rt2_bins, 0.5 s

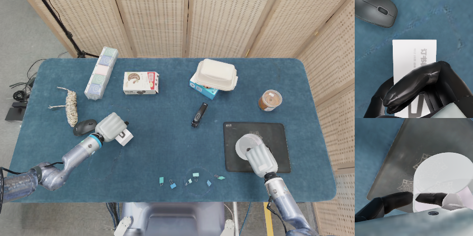R 346 -349 80, 20 -33 -92, 85 52 0, 1, tips 5 101 102, -10 110 137, -18 87 88, -34 86 78, -50 86 70. L 458 233 61, 13 15 -98, 75 -66 0, 53, tips -8 91 121, 4 134 142, 15 84 91, 30 86 78, 46 87 67. Camera 226 -29 851, 34 0 -94, 1 -100 0

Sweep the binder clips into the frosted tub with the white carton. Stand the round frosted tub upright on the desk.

0 87 145 127 128 128 130 255 128 128 128 128 128 128 128 128 128 128 128 128 128 128 128 92 105 128 127 129 91 236 128 128 128 128 128 128 128 128 128 128 128 128 128 128 128
